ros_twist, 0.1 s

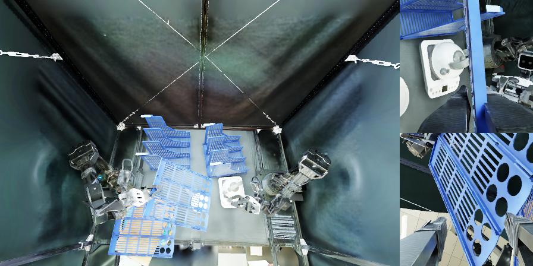R -125 -144 298, 13 96 26, 33 20 -92, 39. L -83 166 417, 52 -68 -51, -4 -62 78, 3. Camera -185 17 1139, 44 -1 -90, 2 -100 2

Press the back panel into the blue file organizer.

right_twist: {linear: {x: 0.099, y: -0.020, z: 0.009}, angular: {x: -0.36, y: -0.53, z: 0.23}}
right_gripper: {position: 0.040}
left_twist: {linear: {x: 0.105, y: -0.003, z: -0.008}, angular: {x: 0.60, y: 0.05, z: 0.16}}
left_gripper: {position: 0.000}
